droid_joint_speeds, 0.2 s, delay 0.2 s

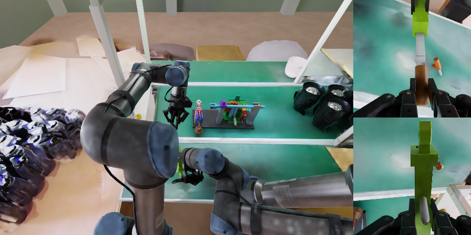R joints -16 -56 -152 -34 68 -121, 310 6 174, 48 33 -81, -23 94 25, 19. L joints -99 -110 -83 -108 92 152, 453 33 205, -49 11 -86, -23 94 25, 18. Camera -85 -1 914, 65 2 -76, 3 -100 -1

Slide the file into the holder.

[0.00, 0.00, 0.00, 0.00, 0.00, 0.00, 1.00, -0.02, 0.05, -0.10, 0.04, -0.01, -0.02, 1.00]
